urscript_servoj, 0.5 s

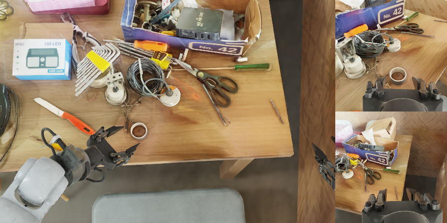R joints 43 -61 -106 138 42 -20 -17, 294 -334 214, 78 22 -59, 26 -96 -1, 47. L joints 73 -47 -6 -110 -16 27 20, 371 98 45, 49 -58 -65, -76 -65 0, 61. Camera 116 11 1077, 29 -1 -96, -5 -100 0
servoj([0.7536, -1.0707, -1.8479, 2.4082, 0.7252, -0.3530, -0.3005]) # right
rq_move(121) # right
servoj([1.2816, -0.8153, -0.1034, -1.9123, -0.2720, 0.4695, 0.3508]) # left
rq_move(80) # left

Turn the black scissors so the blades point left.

servoj([0.7422, -1.0610, -1.8479, 2.4082, 0.7344, -0.3435, -0.2894]) # right
rq_move(127) # right
servoj([1.4378, -0.6717, -0.2504, -2.0667, -0.3790, 0.4669, 0.3362]) # left
rq_move(79) # left
